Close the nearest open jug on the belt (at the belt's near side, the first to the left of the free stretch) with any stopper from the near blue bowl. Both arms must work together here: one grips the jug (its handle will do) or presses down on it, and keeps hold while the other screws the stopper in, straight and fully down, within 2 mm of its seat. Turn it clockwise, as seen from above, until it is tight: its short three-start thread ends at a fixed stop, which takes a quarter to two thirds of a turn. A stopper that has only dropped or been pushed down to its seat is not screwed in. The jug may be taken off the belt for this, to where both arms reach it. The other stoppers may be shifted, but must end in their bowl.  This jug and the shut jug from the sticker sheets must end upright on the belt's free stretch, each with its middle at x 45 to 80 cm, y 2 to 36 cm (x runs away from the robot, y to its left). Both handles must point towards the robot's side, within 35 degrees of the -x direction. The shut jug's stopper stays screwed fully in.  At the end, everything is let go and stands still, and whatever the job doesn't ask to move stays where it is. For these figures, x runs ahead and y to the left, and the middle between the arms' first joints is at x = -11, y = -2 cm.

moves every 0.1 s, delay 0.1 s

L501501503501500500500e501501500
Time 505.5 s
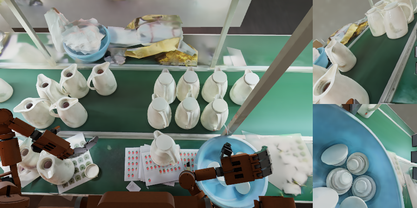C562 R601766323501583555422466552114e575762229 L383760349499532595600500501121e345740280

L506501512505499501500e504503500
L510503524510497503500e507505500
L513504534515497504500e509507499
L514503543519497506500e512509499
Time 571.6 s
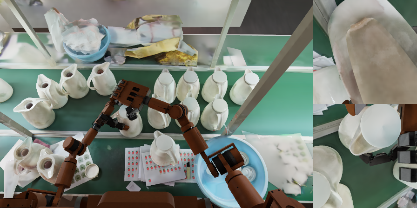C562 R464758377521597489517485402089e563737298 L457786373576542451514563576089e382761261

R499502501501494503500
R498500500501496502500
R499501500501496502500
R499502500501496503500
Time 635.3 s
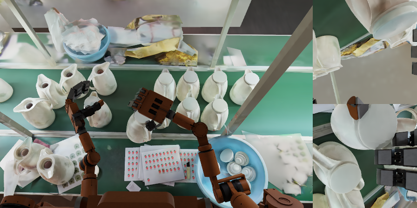C562 R482750367505600508517507402044e570754275 L421746387588522541454559566115e424757239

R457510541500509495500e479476531
R466511537502509493500e481477526
R476510533503508493500e484478522
R484508527503507494500e487481517
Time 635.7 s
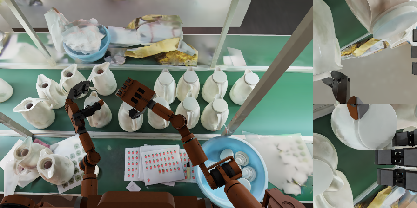C562 R466755384515599508505507400044e561745287 L421746387588522541454559566115e424757239

R490506520502506495500e490486512
R495503512502504497500e494491508
R499501505e498496503
hold
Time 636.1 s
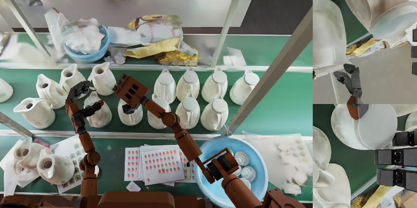C562 R462757391521597510498510401044e558740292 L421746387588522541454559566115e424757239

hold
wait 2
R499502500e500499501
R498507500500499500500e500500500
R498514499e501502499
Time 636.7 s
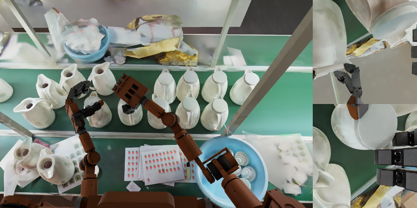C562 R462758391521597510498510401044e558740292 L421746387588522541454559566115e424757239

R499519499e502503498
R501519500e501503498
R501514500e501502498
R501506500e500501499
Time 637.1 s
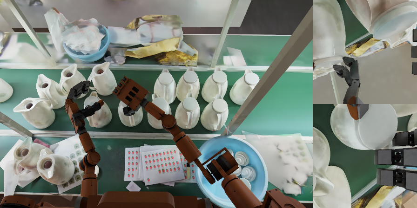C562 R462763391520597510499511401044e558741291 L421746387588522541454559566115e424757239

R501502500
hold
hold
hold
R500500499500500499540
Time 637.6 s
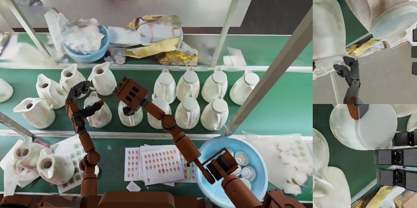C562 R461763391519598510499511401044e558741291 L421746387588522541454559566115e424757239

R501500498500501499540
R502497497500501500518
R502495496500500500506
R503486497e512500508
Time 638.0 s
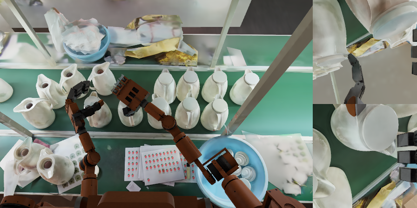C562 R462763390520597510498510401089e559741291 L421746387588522541454559566115e424757239

R503475496e510498509
R508466494
R511461489
R508478493
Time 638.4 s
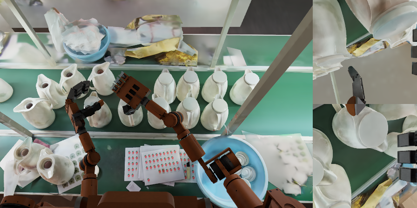C562 R464751388519598510498510401089e561741292 L421746387588522541454559566115e424757239

R503496499e502500502
Re504499504
hold
hold
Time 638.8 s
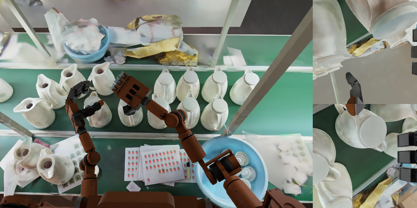C562 R465749385521597510499510401089e561742291 L421746387588522541454559566115e424757239

hold
hold
hold
hold
